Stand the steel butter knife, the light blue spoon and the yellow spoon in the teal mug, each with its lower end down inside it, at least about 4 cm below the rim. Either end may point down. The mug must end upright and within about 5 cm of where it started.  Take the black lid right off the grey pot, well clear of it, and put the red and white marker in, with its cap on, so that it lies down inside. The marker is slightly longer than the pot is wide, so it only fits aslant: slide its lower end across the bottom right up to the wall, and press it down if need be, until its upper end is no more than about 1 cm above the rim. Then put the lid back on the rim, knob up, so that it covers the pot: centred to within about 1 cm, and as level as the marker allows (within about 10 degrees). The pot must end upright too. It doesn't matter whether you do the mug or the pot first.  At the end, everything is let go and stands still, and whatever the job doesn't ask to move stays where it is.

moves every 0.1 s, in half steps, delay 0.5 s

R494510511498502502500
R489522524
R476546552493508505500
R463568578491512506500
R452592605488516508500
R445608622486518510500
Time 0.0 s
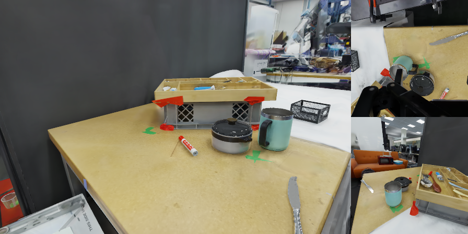C519 R573476325515596523424526440089e678402278

R441616629484518509500
R439618631484518509500
R437618631484518509500
R433616630484518509500
R429614631486518510500
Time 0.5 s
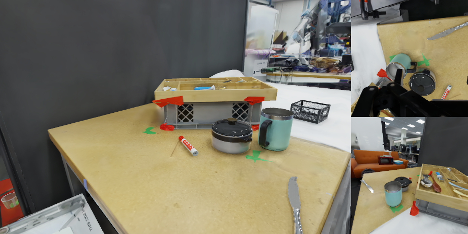C519 R568485336512598518420520444089e670399282

R424614632486518512500
R425614630488516510500
R425614628490516510500
R432602613493512507500
R438592600495510505500
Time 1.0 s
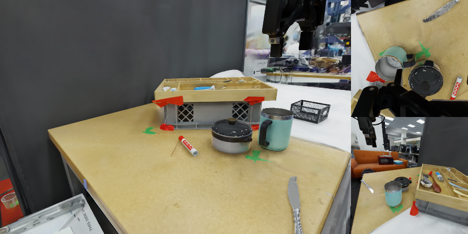C519 R558507359506599508412509454089e649393300

R448572580498506502500
R458554563
R470530543
R478512528
R488500518
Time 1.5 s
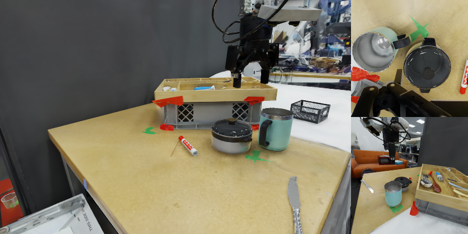C519 R548527381501600500408501462089e631396326

R493496513
R498494512
R498496510
R499496508
R499498506
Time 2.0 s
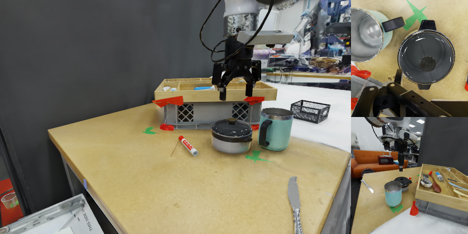C519 R542536389500600498407499463089e623402338

hold
hold
hold
hold
hold
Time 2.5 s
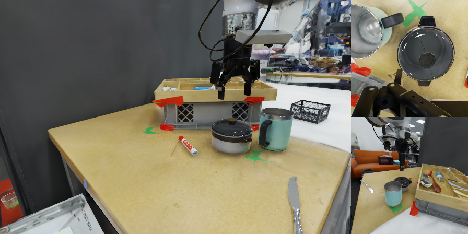C519 R542536390500600499407500464089e623402338

hold
hold
hold
R502520502500500500468
R499538506500500500468
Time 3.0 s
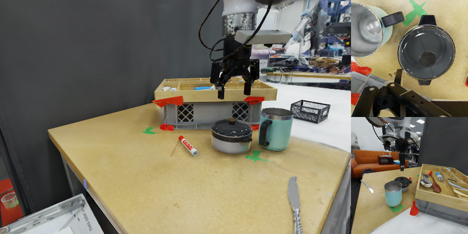C519 R542536390500600500407500464089e623402338

R499560506500500500471
R499576504500500500481
R500574502498500500490
R498566500
R498550500
R496534501
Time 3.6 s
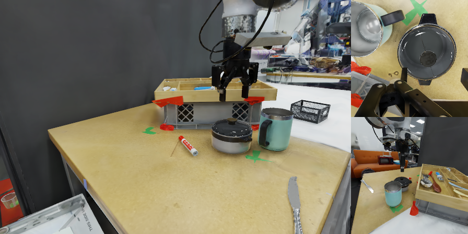C519 R542538391500600500407500464071e622403339

R496524501
R495520503
R495514503
R498510502
R498506502
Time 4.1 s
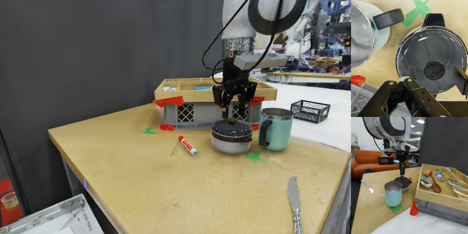C519 R542550391500600500407500464056e618408345

hold
hold
hold
R498502502500500500460
R498502500500500500460
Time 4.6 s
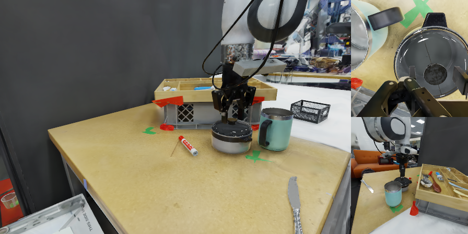C519 R542553391500600500407500464056e616410346

R500500500500500500460
R500500500500500500460
R500500500500500500466
R500500500500500500469
R500478500500500500469
R500458500500500500469
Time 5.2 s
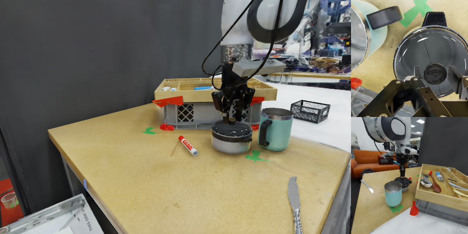C519 R541553391500600500407500464039e616410346

R491436474
R482418446
R463432391
R451452348
R447474319494500497490
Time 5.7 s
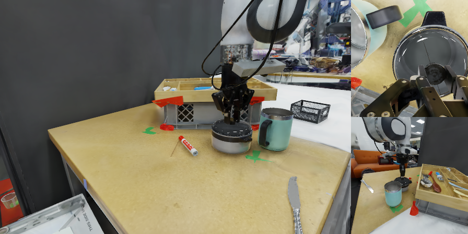C519 R541553392500600500407500464032e616410346

R448488309494500497490
R455510329
R461528350497500495490
R480560403
R490590445
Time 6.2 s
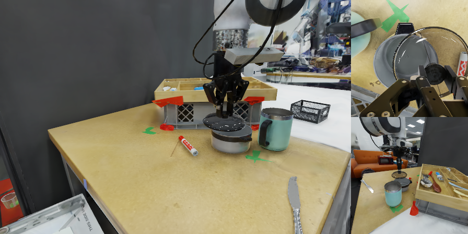C519 R531545380498600502407499463032e616406340

R499602484
R501602504
R498580510
R493556507
R491534502
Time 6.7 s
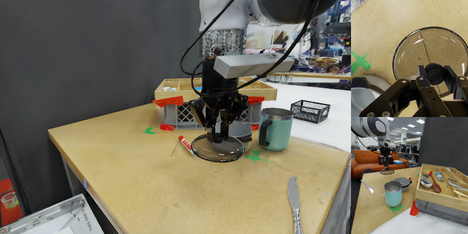C519 R522549350500600500408500462032e609408333

R492522500
R494512501
R496504501
hold
hold
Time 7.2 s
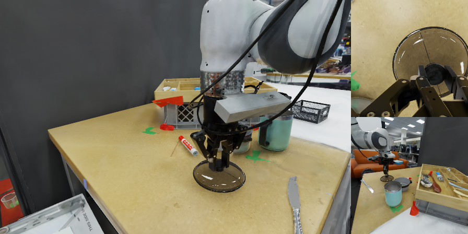C519 R523566349500600499407500462032e601415337

hold
R498500500502500500521
R498500500500500500521
R500500500500500500521
R500500500500500500513
R500500500500500500505
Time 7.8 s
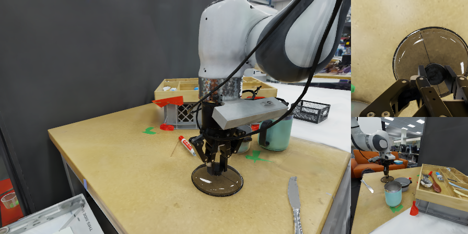C519 R522568349500600500407500462032e599417338

hold
R500476500
R500452500
R494420523504500503500
R488392544506500501500
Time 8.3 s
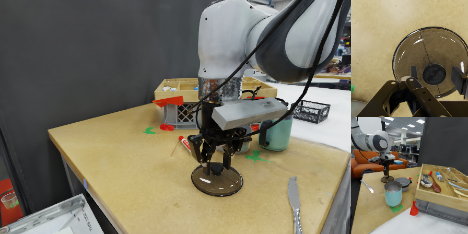C519 R521568349500600500407500462053e599417337

R477402589512500502494
R468422624514498503494
R464450646516498503500
R462472658518496501500
R463490642516496499500
R461502623514494499500
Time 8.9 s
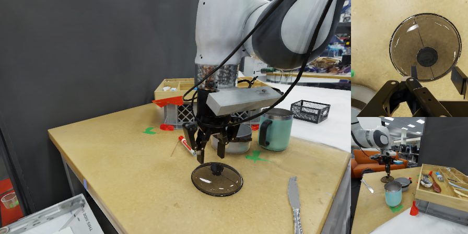C519 R517560354497600503407498463052e602415337

R470520586509494498500
R479532557507494497500
R488528530503494494500
R493518515501494496500
R495506507
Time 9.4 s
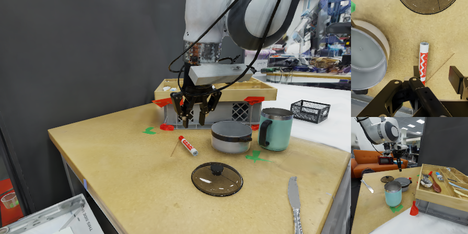C519 R509549380491598516407497465046e603415339

R499500504
R502496502
R504498503
R504498501
R504500501
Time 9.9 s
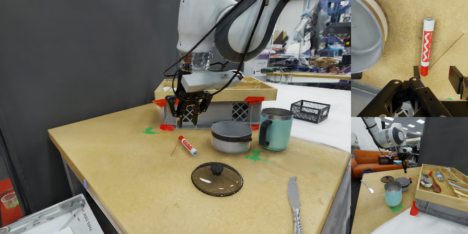C519 R506554389491598519407499464046e599421343

R506500501
R506500501
R504500501
hold
hold
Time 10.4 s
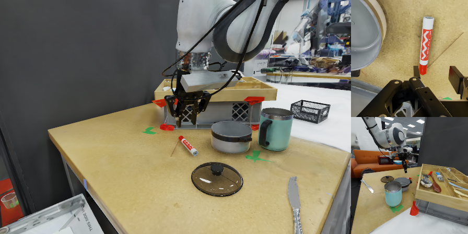C519 R505553390491598519407499462046e599421343

hold
hold
R502520498500504500500
R504538501500508500500
R504562501500508500500
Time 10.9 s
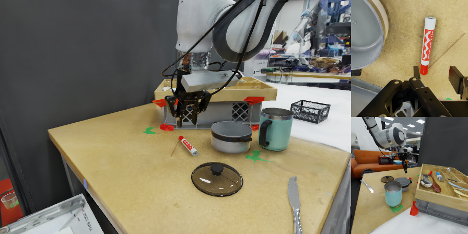C519 R506553390492598519408500462046e599421343

R500578500500508502500
R490578498501506504500
R484572499503506507500
R482554501503504507500
R482540501503504507500
R483528503505504507500
R483524503505504507500
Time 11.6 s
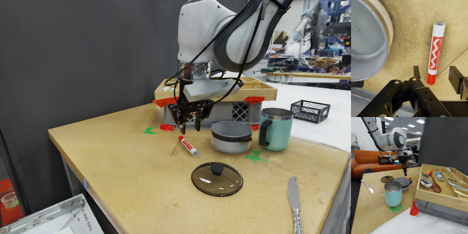C519 R509561390495598518407502463046e596424344

R486516501505502507500
R486510499505502507500
R486506499505502507500
R488504500505504507500
R488502500503504507500
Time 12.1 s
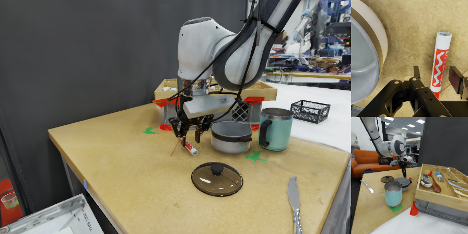C519 R508570390495598517407502464046e593430346

R488504500503502507500
R490504500
R494504499
hold
hold
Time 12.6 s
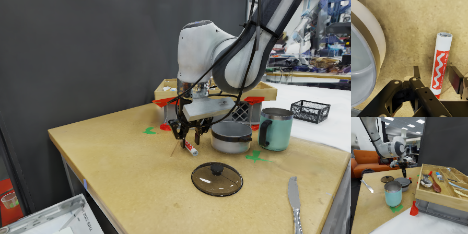C519 R508571390495598518407501464046e592431346

hold
hold
hold
R502498500500500500460
R502498500500500500460
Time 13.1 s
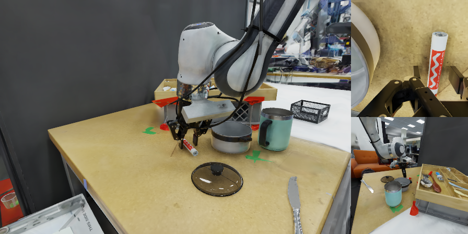C519 R506572390492598519406499465046e591432346

R502498500500500500460
R502498500500500500467
R502498500500500500477
R502498500500500500484
R502472500496500497484
R500448498494500497484
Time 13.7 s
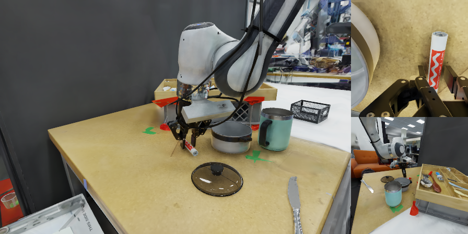C519 R506572390492598519406499465029e591432345

R507402497479498490490
R516364493464496485490
R561352491449494480490
R604358489441492479490
R645394485439490478490
R665428476441488481490
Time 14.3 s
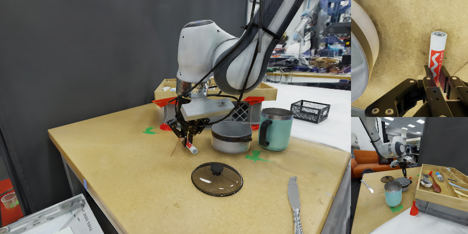C519 R506570391492598519406499466016e593430346

R657458468448488484490
R642472460454490487490
R600490458463492491490
R565502457472492495490
R532500459480494498490
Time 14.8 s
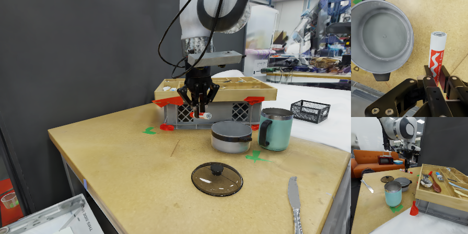C519 R520547393505600492406502466016e606420351

R511494461486494501490
R502488468487494504490
R499486471487496504490
R501486474487496504490
R501486476489496504490
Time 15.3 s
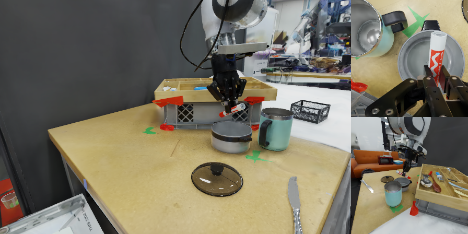C519 R542546393514595472407503463016e615416355

R501488482491496502490
R502488488
R503492494
R502494498
hold
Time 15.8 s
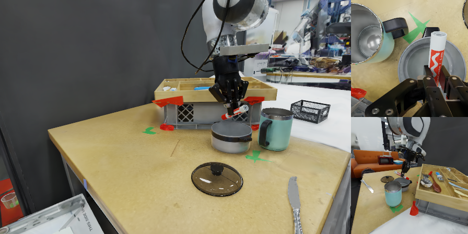C519 R542547391514594470408502462016e616416355

hold
hold
hold
hold
hold
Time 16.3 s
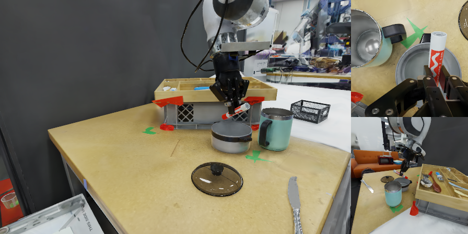C519 R543545389514593467408500460016e616416355

hold
R498520502
R495540503
R493562505
R490582510
R487592516
R486594522506500501490
R484578530510500502490
R481562535514498503490
R479546535517498505490
R480538533521498506490
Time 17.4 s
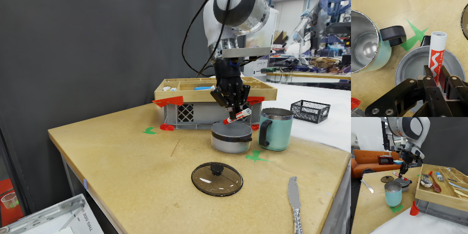C519 R543550387514593465408499461016e615418357

R485536526525498507490
R492536519529500508490
R498532512528500505490
R502522509526500505490
R502512509520502502490
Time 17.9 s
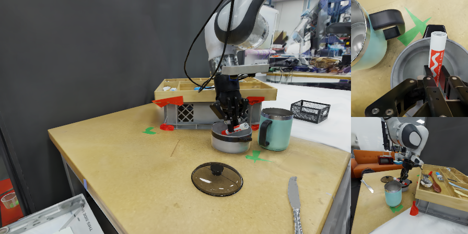C519 R542560389512594467408498461016e613422360

R502504511516502501490
R502504511513502498490
R502504511511502498490
R500506512511502498490
R498506510508500500490
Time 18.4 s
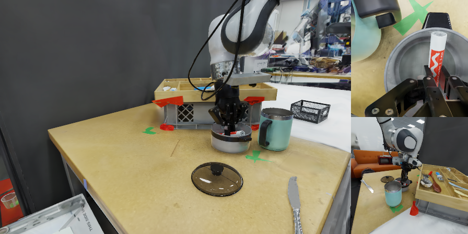C519 R541565390507597478408497460016e612422359

R499506506
R499506504
R499504504
R500504502
hold
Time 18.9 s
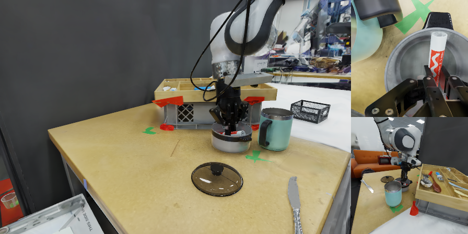C519 R541565391507598482408499460016e612420357

hold
hold
R500502500500500500516
R500502500500500500516
R500502500500500500516
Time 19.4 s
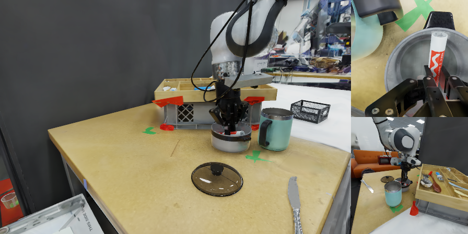C519 R541565392507599484408500460016e611420357

R498502500500500500508
R496478501
R495454505
R493410505
R492368500498502500500
R477370449502516500524
